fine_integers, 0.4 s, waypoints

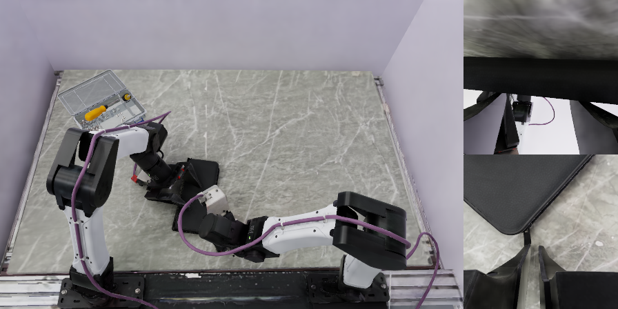R 147 26 19, 55 39 -74, 55 -83 -3, 9. L 251 97 35, -29 -51 -81, 92 -40 -8, 70. Camera -167 25 960, 51 -4 -86, -2 -100 4
14694,2573,1861,-26186,-7711,-10014,868,25055,9672,3511,22793,15374,-7992,6955

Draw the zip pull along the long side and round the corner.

17731,2145,2314,-23066,-12656,-9314,0,24210,11079,1004,23434,16131,-7850,6996
